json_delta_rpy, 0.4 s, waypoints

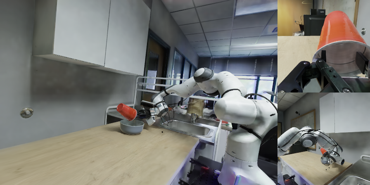R 629 -28 289, 24 97 5, 97 -24 0, 57. Camera 84 736 496, 54 -84 -5, -83 -54 10

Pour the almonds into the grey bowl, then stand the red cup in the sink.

{"arm": {"position": {"x": -0.1, "y": -0.3, "z": -1.9}, "rotation": {"roll": 0.0, "pitch": 0.3, "yaw": 0.2}, "grip": 0.65}}
